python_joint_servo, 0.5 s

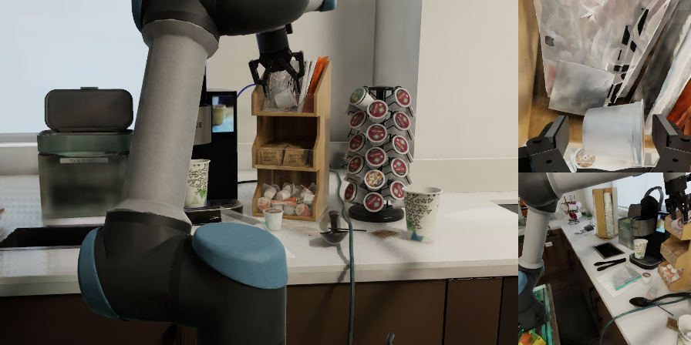R joints -201 -62 55 -95 -99 -5, 721 -176 324, 14 -22 -96, -30 -94 18, 62. Camera -649 60 383, 97 -13 -19, -13 -99 0
arm.servo_j([-3.510, -1.090, 0.957, -1.655, -1.730, -0.092])
arm.gripper.move(0.062)

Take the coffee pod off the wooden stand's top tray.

arm.servo_j([-3.514, -1.092, 0.961, -1.658, -1.729, -0.096])
arm.gripper.move(0.010)
